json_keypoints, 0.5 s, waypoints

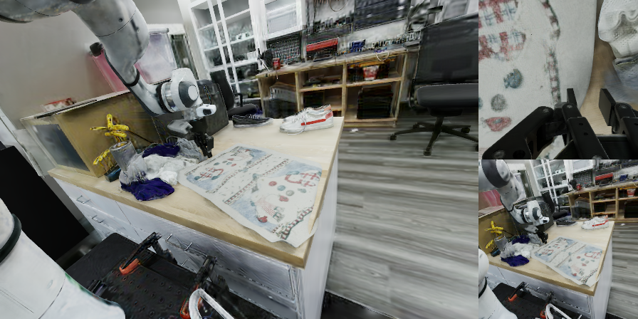R 616 198 32, -2 -1 -100, 31 95 -1, 30. Camera 55 -361 381, 72 51 -47, 47 -86 -21
{"arm": {"points": [618.2, 199.0, 152.2, 607.9, 174.5, 32.5, 623.4, 221.9, 31.9]}}

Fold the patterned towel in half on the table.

{"arm": {"points": [621.3, 199.8, 137.5, 617.3, 190.4, 17.5, 623.6, 209.6, 17.5]}}
